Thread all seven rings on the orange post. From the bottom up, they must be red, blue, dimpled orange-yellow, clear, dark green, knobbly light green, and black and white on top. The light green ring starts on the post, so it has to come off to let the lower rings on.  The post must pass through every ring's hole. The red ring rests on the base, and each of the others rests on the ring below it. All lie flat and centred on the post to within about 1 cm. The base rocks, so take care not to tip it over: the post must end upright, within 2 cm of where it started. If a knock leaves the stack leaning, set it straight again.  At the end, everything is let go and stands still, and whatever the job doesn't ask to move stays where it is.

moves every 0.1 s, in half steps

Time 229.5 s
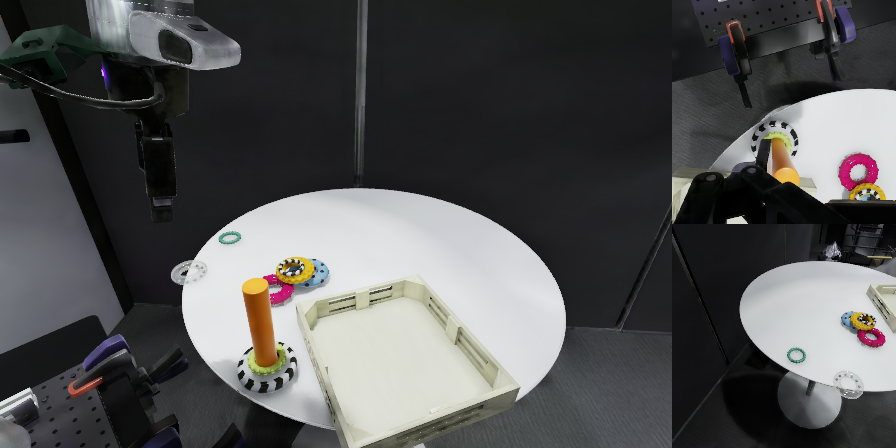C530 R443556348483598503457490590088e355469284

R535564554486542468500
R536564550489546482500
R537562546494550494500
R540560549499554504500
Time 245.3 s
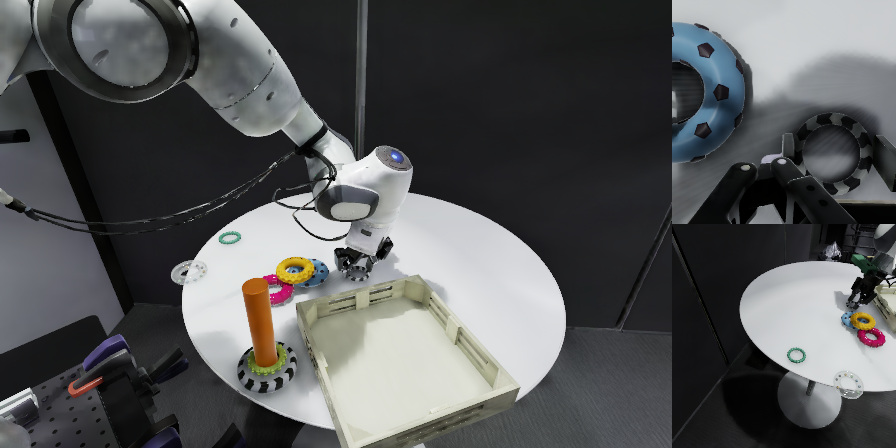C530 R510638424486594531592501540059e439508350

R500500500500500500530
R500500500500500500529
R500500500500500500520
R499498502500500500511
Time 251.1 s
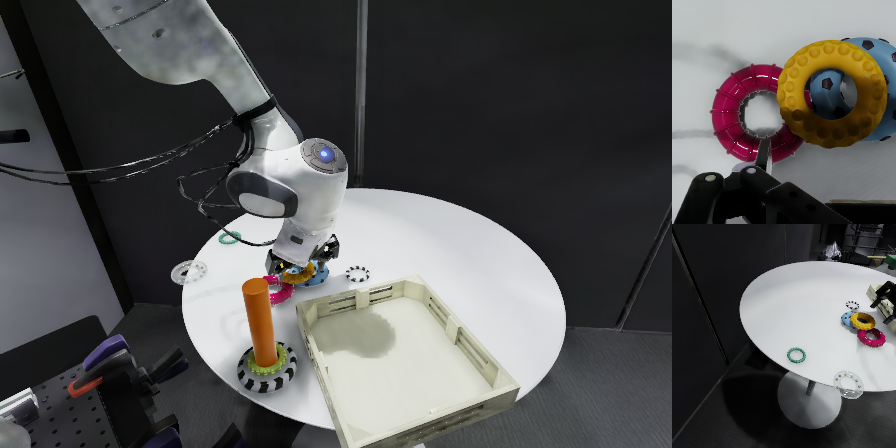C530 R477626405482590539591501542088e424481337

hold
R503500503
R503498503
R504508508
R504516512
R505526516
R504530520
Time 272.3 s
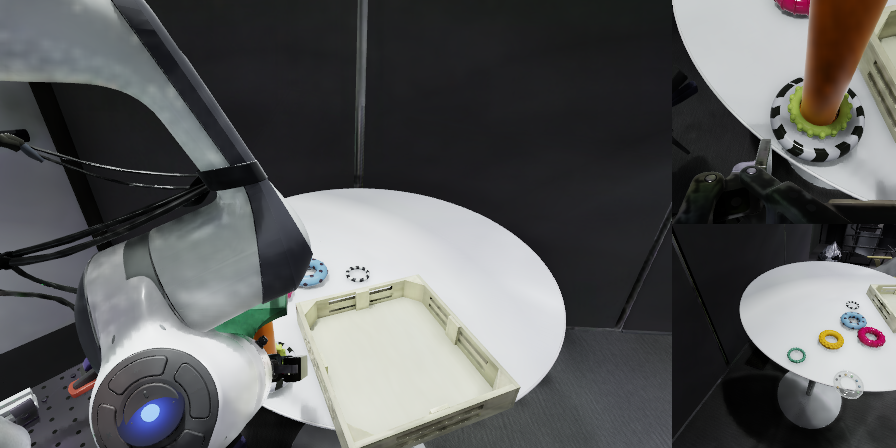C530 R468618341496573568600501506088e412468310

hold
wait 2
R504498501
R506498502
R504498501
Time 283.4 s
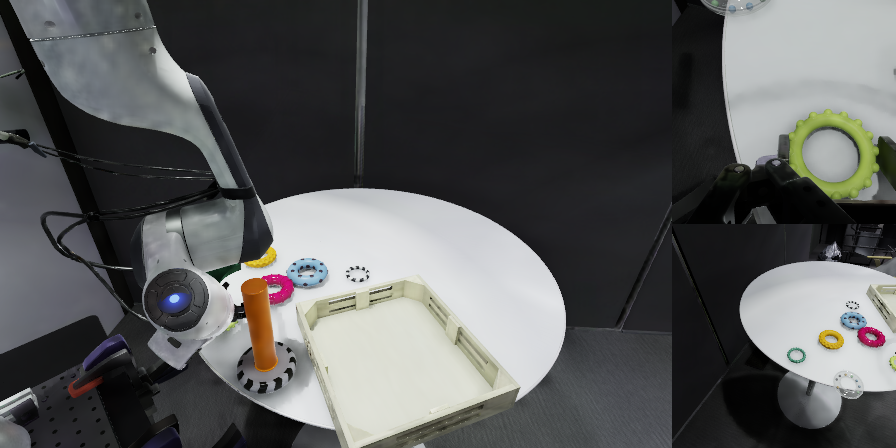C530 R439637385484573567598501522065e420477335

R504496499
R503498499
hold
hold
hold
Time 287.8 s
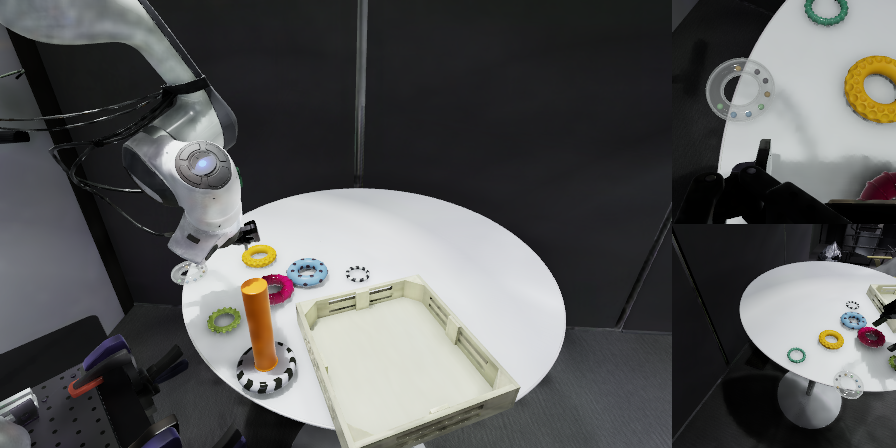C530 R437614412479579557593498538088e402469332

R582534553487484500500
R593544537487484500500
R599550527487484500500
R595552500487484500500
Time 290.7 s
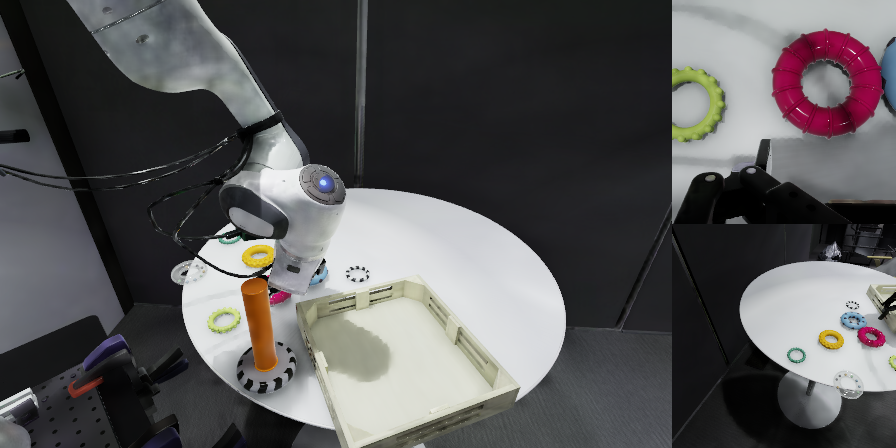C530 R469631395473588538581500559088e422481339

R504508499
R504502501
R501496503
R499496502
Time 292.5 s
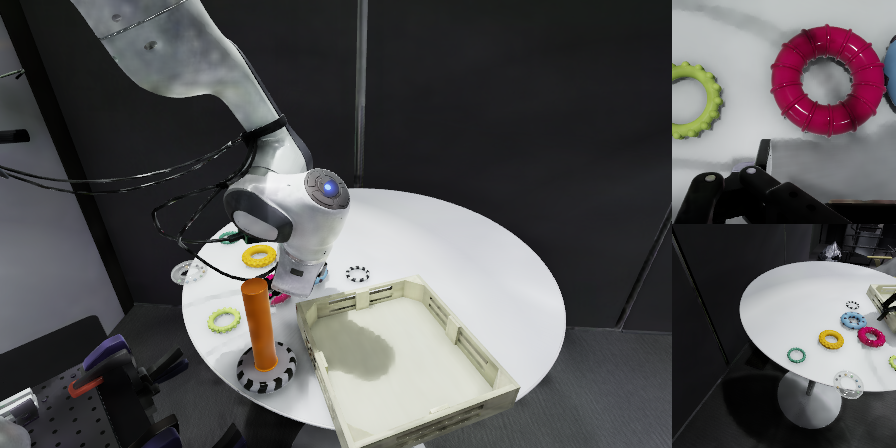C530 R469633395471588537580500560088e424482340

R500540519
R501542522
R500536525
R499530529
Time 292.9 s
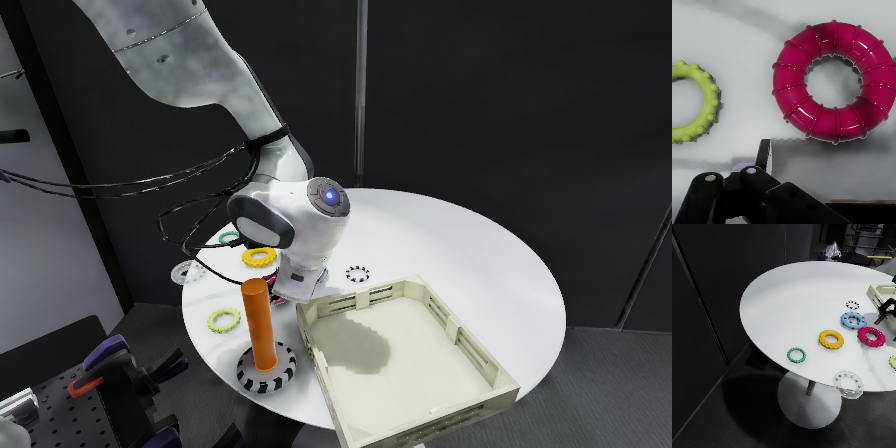C530 R468636396470588536579502561088e425484341

R498522531
R496518530
R496514530
R496514530502504494500
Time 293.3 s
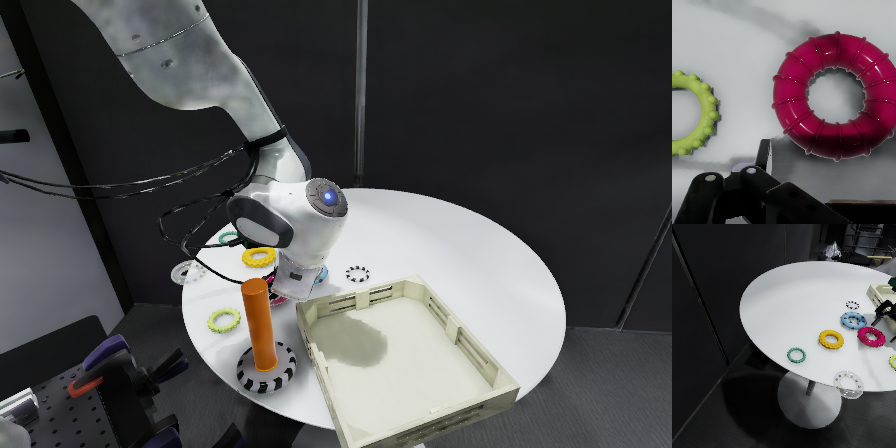C530 R466637398468588536578503562088e425486343

R500514525502504494500
R500514525501504496500
R499514523501504496500
R501514522501506496500
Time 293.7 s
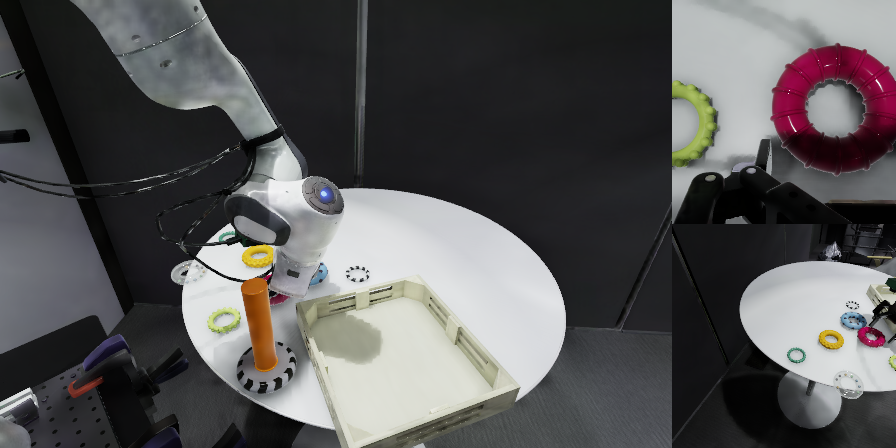C530 R465638400468588536578502563088e425486343

R499514515501506496500
R498514506499506496500
R499514504499506496500
R499514504499506496500
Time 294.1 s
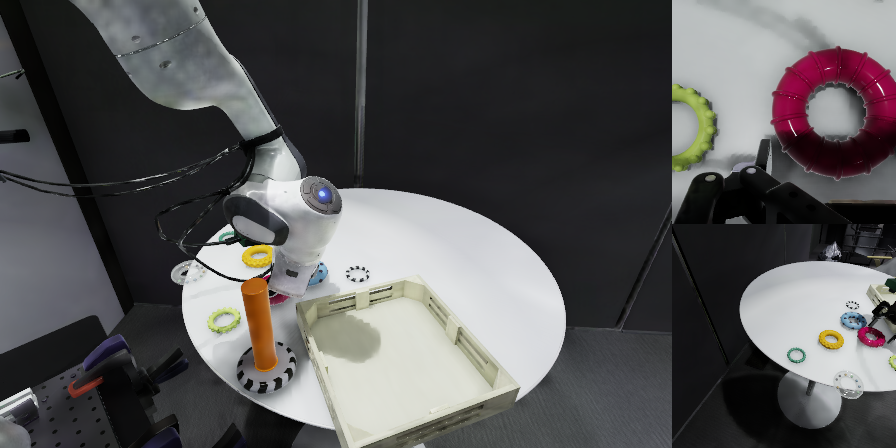C530 R464638401469588536578502563088e425486344

R500512506501506496500
R500512506501506496500
R500510506501504496500
R500512506
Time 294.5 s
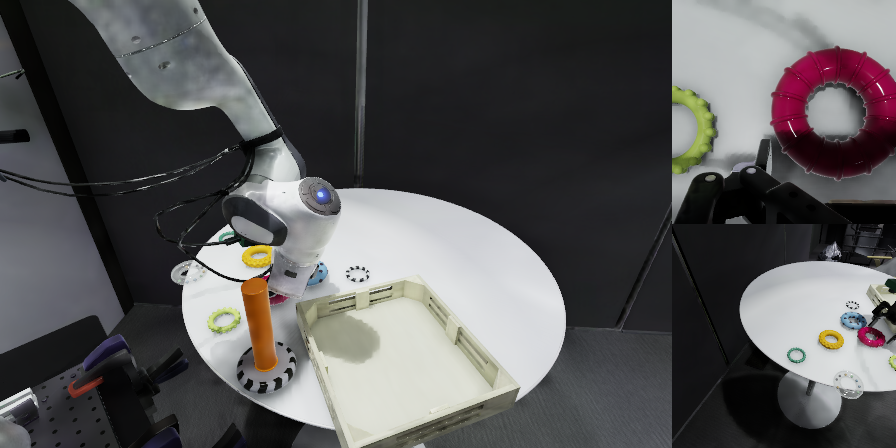C530 R465638401469588537579502562088e425486344

R501510504
R501508503
R502504501
hold
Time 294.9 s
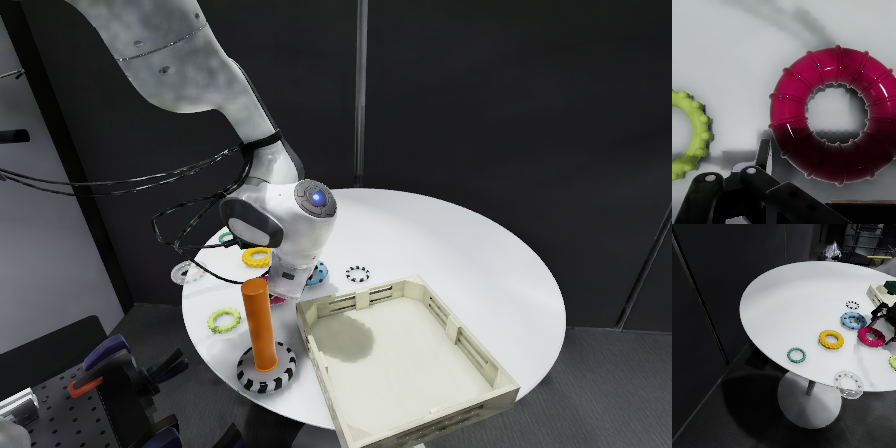C530 R464640401471588537579501561088e425486344

hold
hold
hold
R502498501500500500478
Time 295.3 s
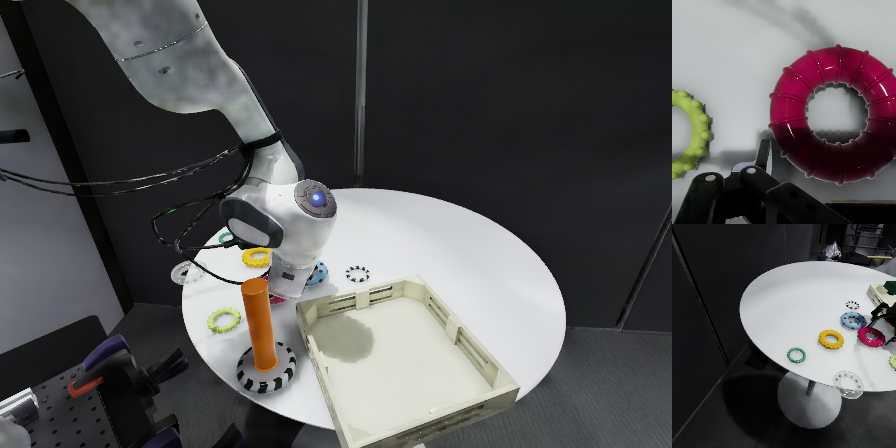C530 R464640401471588537579500561088e425486344

R502498501500500500478
R502498501500500500482
R502498501500500500484
R502498501500500500484
R502498501500500500484
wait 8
R500474500
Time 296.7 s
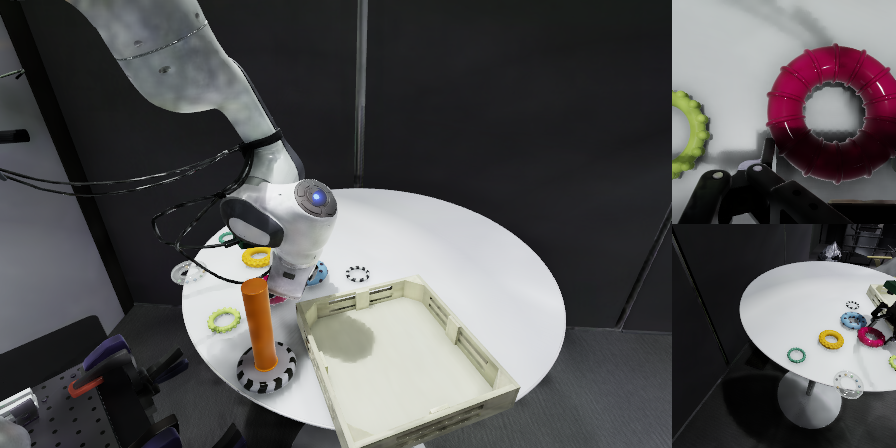C530 R465639401471588537579500561083e425486344

R500448500
R529420508499508502490
R554398514499514502490
R554376497499520504490
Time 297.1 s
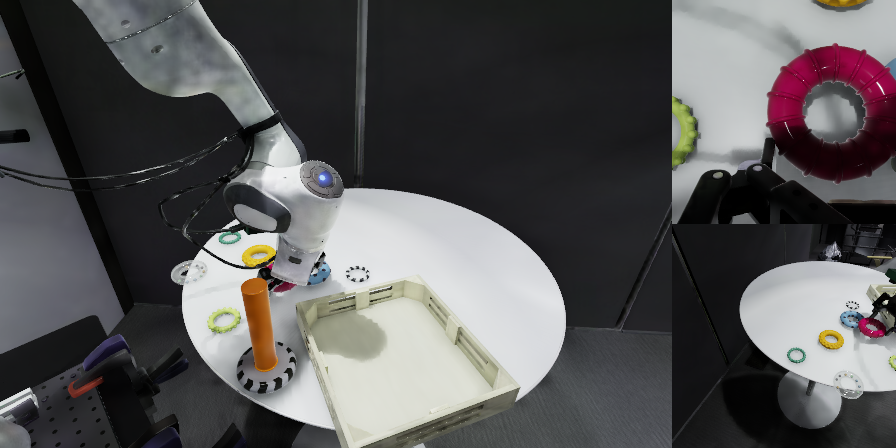C530 R471630403474588539581498558082e422482341

R545364479499524504490
R517358455498528506490
R495356439498530506490
R473358423498530506490
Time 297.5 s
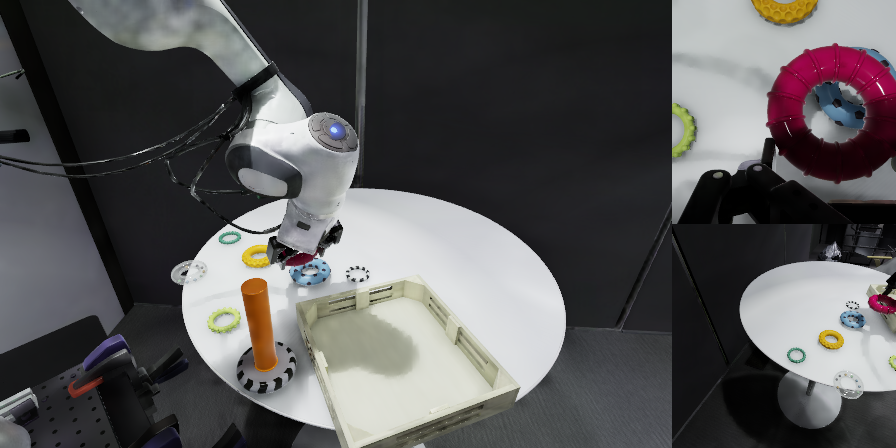C530 R479613401479588542588498548082e416475334

R458358416498530506490
R451362408498532506490
R446366404498532506490
R441392398500528506490
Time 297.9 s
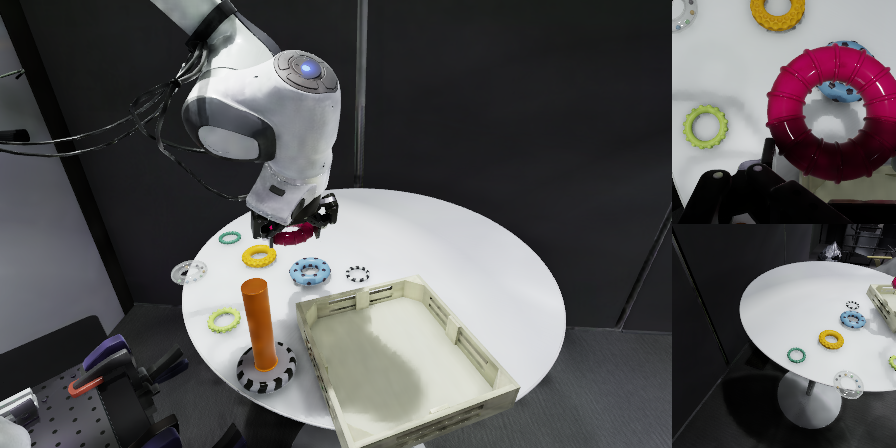C530 R477592388487589545595498532082e399465319

R439418397500524506490
R440442402500518506490
R447468400498518506490
R453482400499518504490
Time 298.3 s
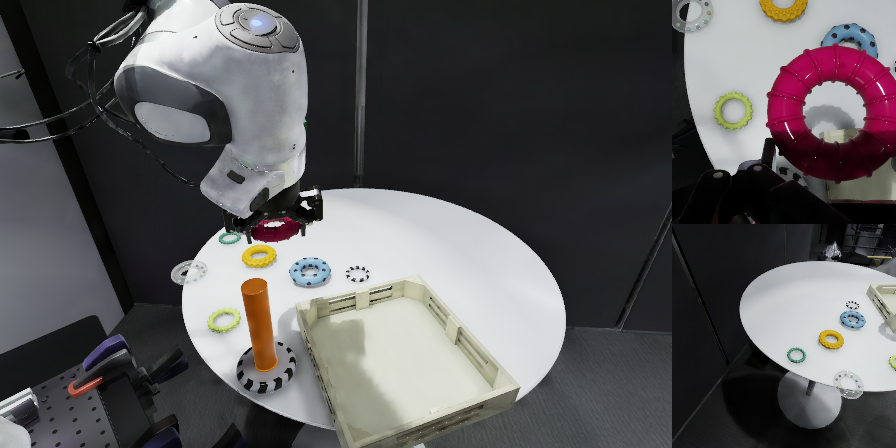C530 R472584376490588546597499524082e387462308

R458492397501518504490
R469494397501518504490
R477494398501518504490
R482492408501518503490
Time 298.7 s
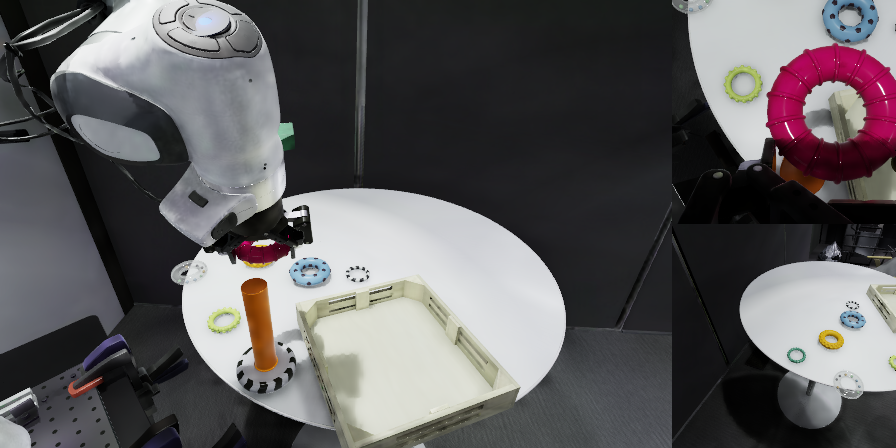C530 R470584359495589546599499514082e378462301

R484492435501512503490
R484498448501510504490
R485504457501508504490
R486510460501508504490
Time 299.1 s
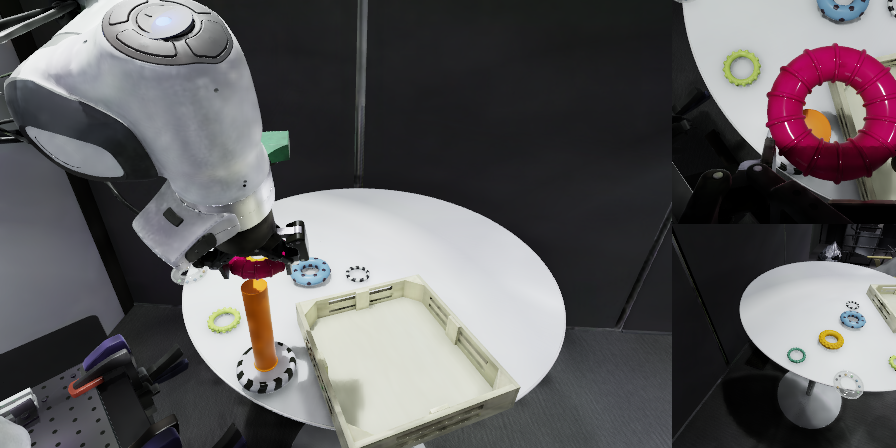C530 R470584351497588547600499508082e375462298

R487508468501506504490
R488512479
R489514488
R492518491
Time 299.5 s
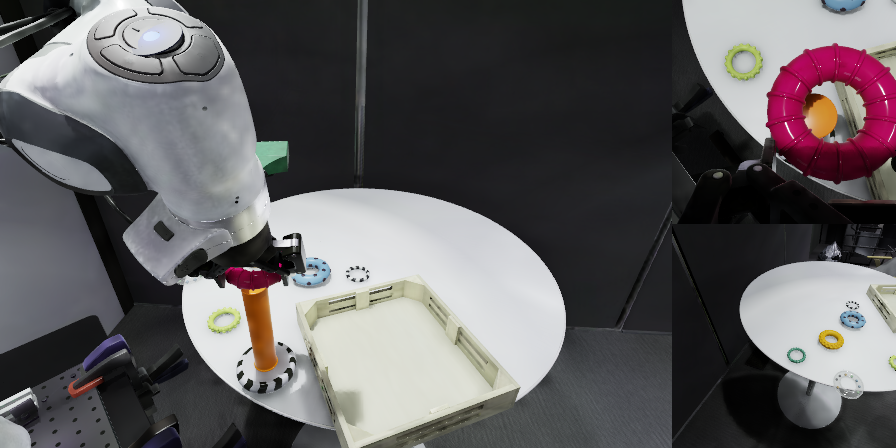C530 R469585349497588547600500506082e374462298

R494520494
R497524495
R499520496
R497518501
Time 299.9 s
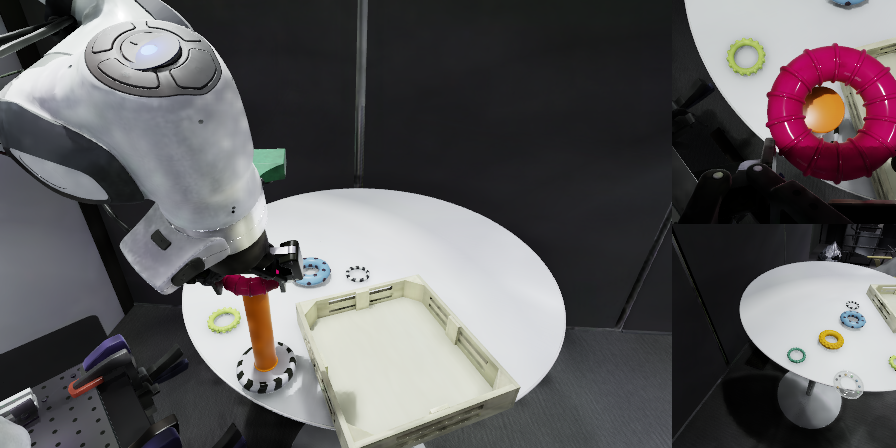C530 R468588348496589546600501506082e375462298

R496516505
R498512506
R498510506
R500508506
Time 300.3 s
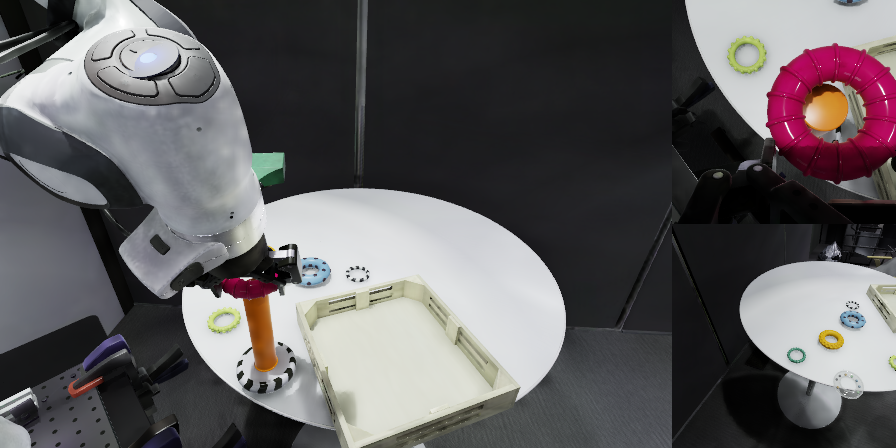C530 R468588347496589546600501506082e375462298

R500506506
R500506506
R500506506
R500506506
R501506504
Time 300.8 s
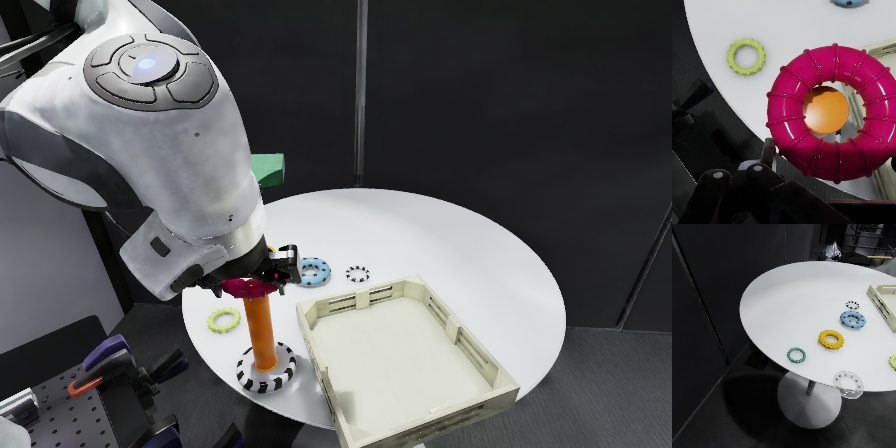C530 R468589348497588547600501506082e376462298

R501504503
hold
hold
hold
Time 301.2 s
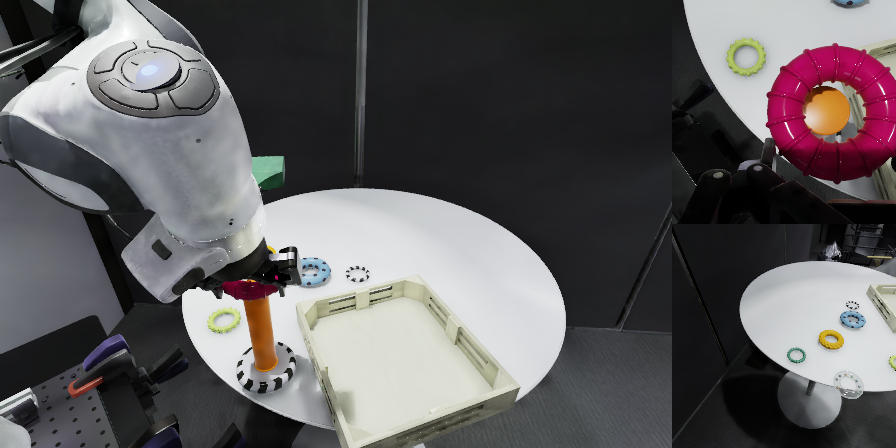C530 R468590348497588547600501506082e377462298

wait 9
R499500504
R496502507
R495510509
R496518507
R496528505
R496536501
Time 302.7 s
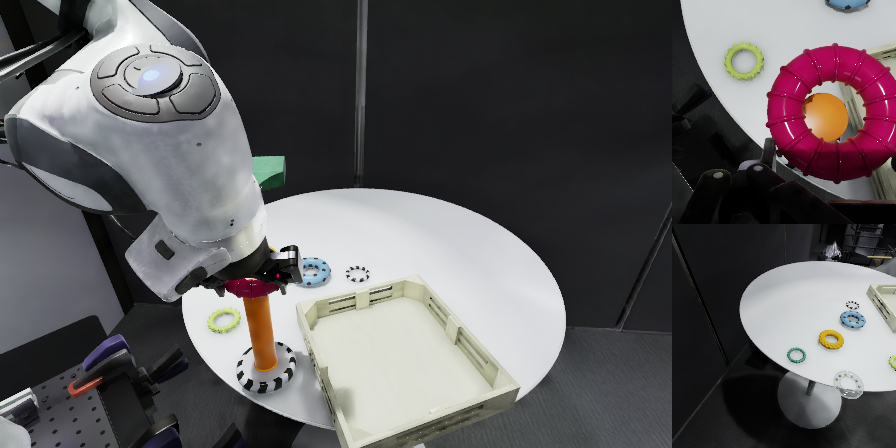C530 R468590350497588548600500506082e378462299

R496542499
R495542496
R497558495
R497574495
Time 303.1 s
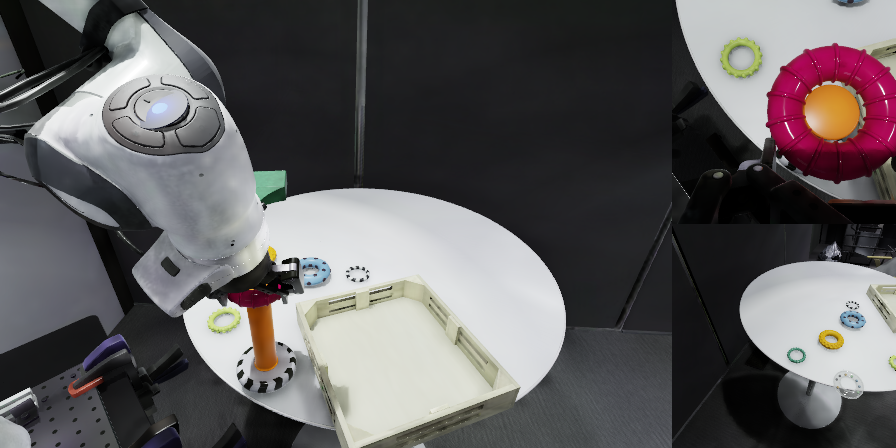C530 R468596350498588548600500506082e383462302

R500592494
R498604493
R503610492495498503490
R506610494495498503490
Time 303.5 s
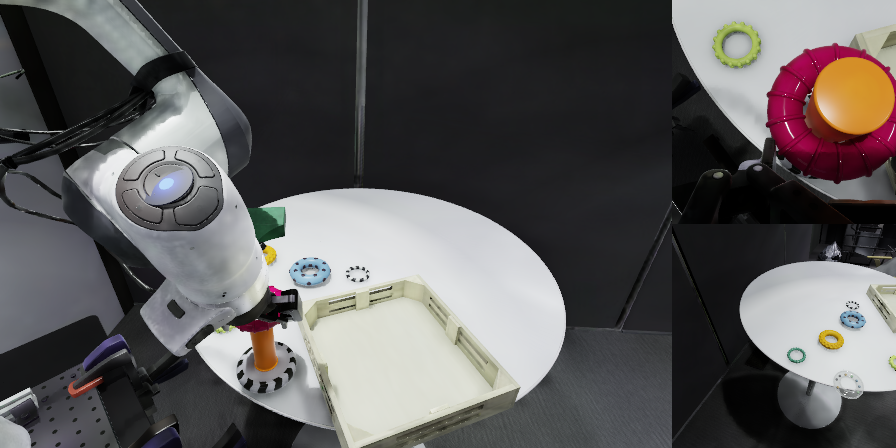C530 R467608350498587549600500505082e394463309

R512606496496496501490
R512598496496496501490
R512580496
R509568499
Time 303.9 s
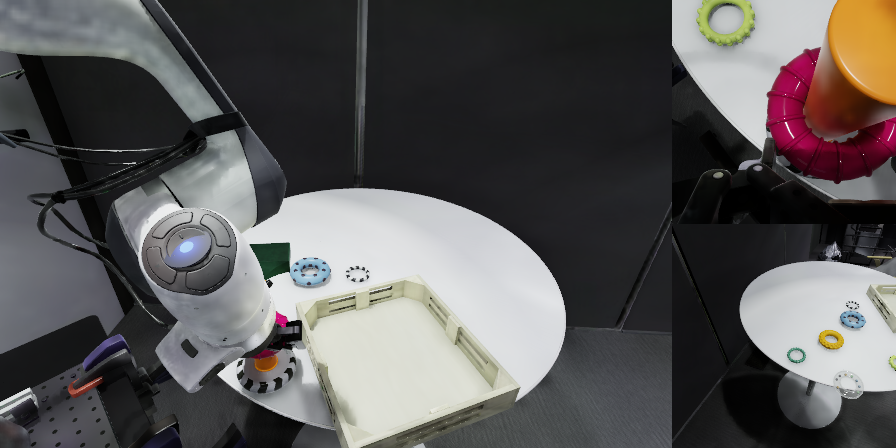C530 R468621349498588548600500506082e406466318

R508556503
R504548506
R503540505
R500534506
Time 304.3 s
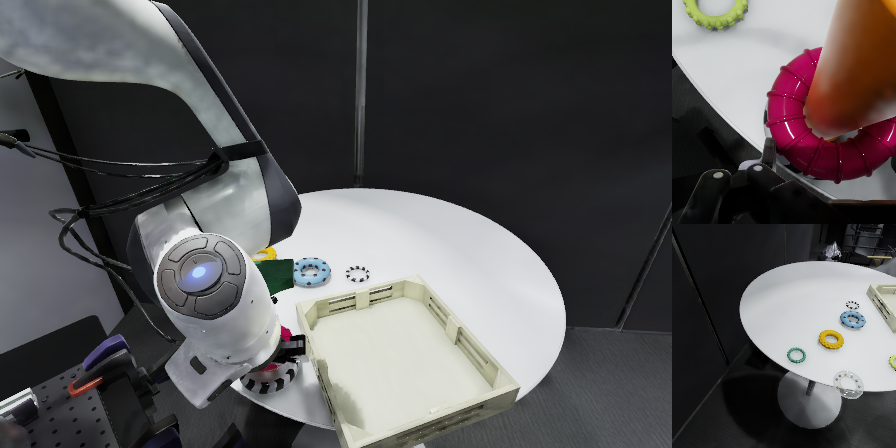C530 R469627348498588547600500506082e412470323

R498530506
R498526506
R496524505
R492518504
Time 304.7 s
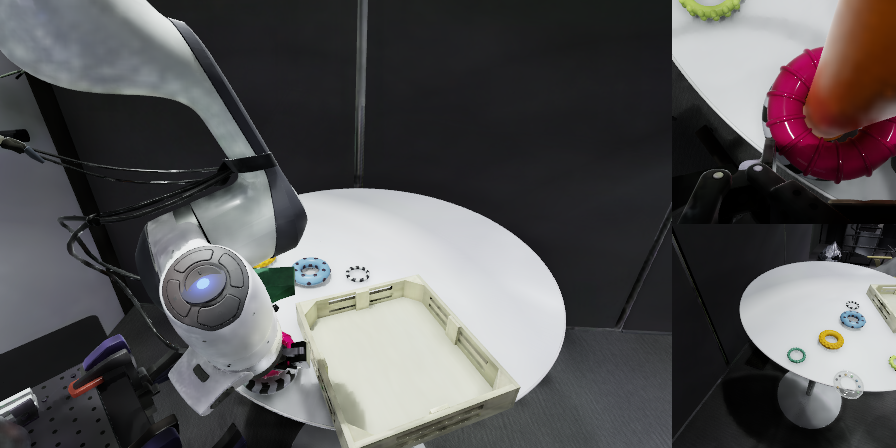C530 R469630348498589546600499506082e415471325

R489512503
R491508503
R492504506
R492504506
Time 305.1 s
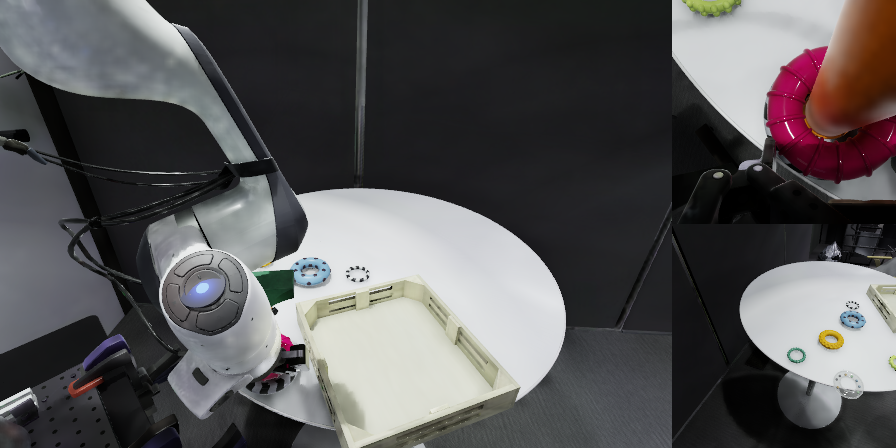C530 R469631348498589546600499506082e416472325

R492504506
R492504506
R492504506
R492502504
R496502501
hold
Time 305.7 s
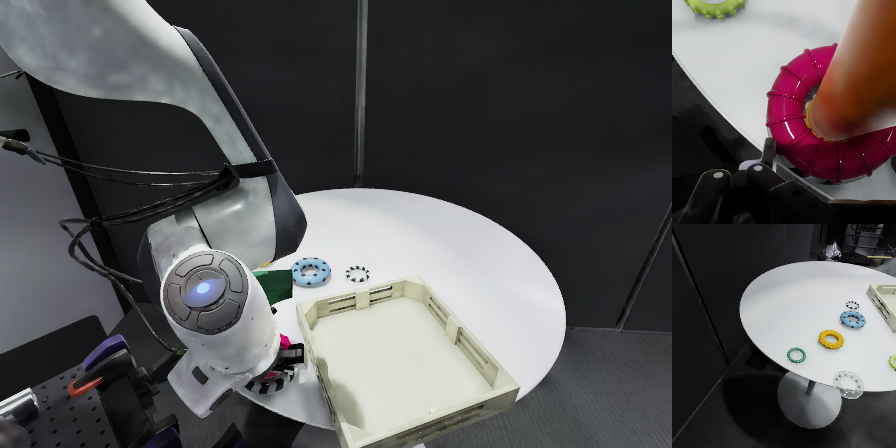C530 R468632349497588546600500507082e416472326

hold
hold
hold
hold
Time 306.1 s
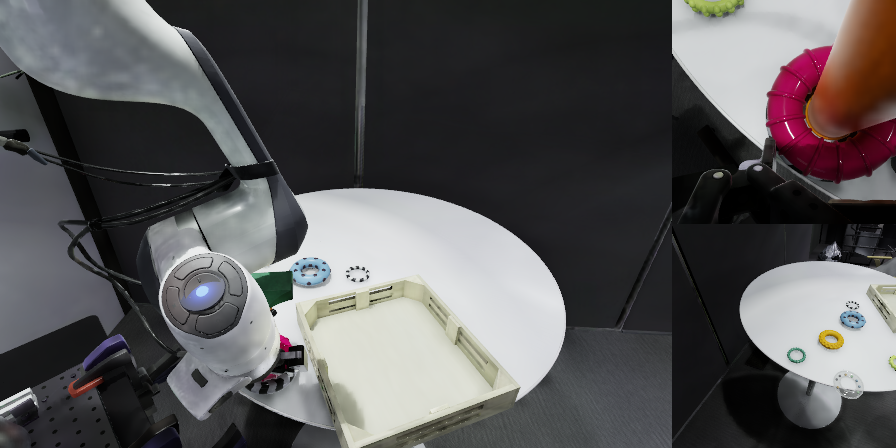C530 R468632348497588547600500506082e417472325

R499498504
hold
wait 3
R500498500500500500514
R500498500500500500506
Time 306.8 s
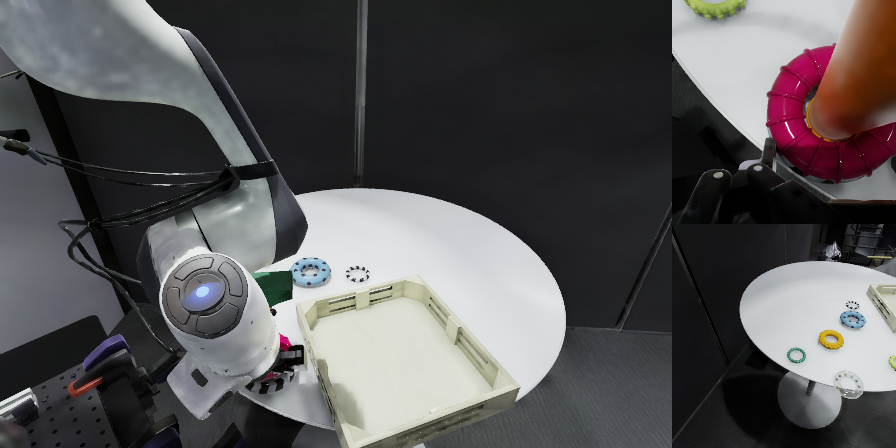C530 R468632348497588547600500507082e417472325

R500498500500500500506
hold
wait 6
R501496485
R502494469
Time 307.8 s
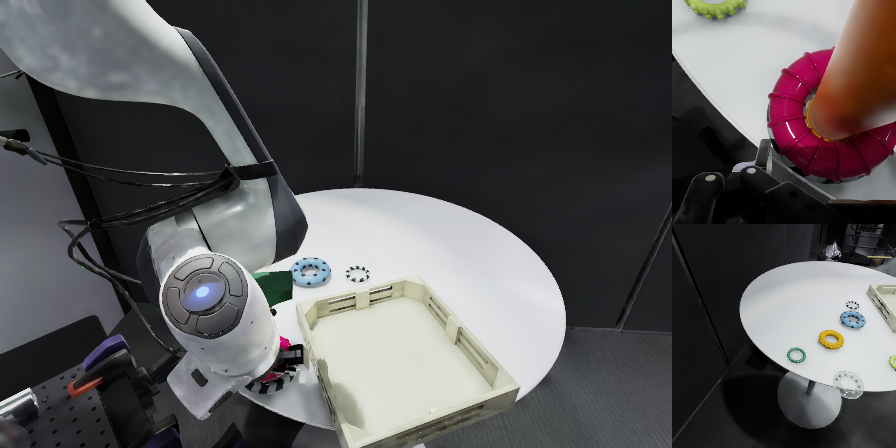C530 R468632348497588547600500507088e416472325

R505484449
R506474432
R537448447500502500500
R566426467497504501500
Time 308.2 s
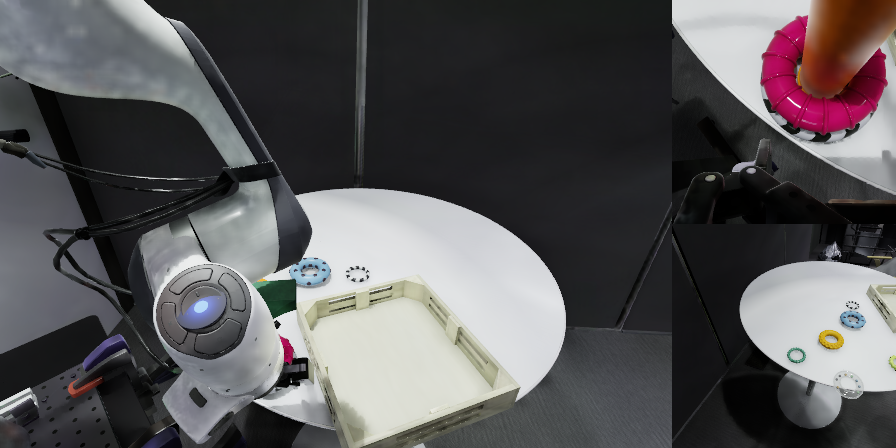C530 R471629340497589546600500508088e416471322

R596412503497506501500
R616406526496506501500
R607422544496506501500
R593440550495506503500
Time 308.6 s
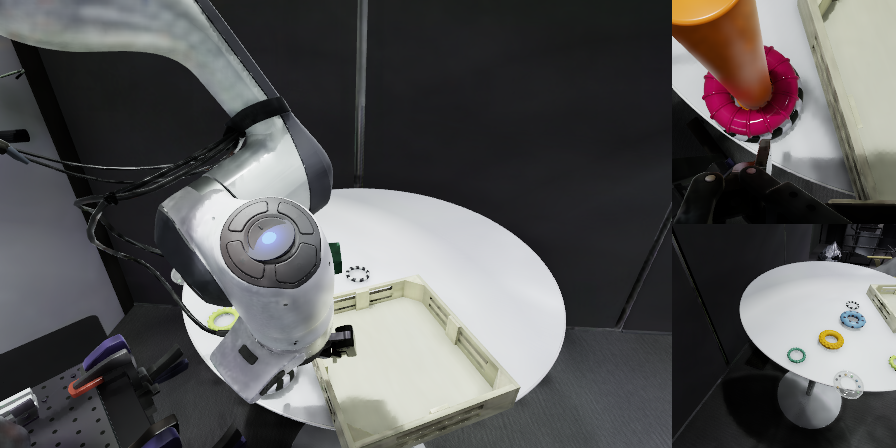C530 R487615343499589545600499506088e411468318

R576456555493504502500
R551478542494504504500
R539488553492504504500
R535498565492504504500
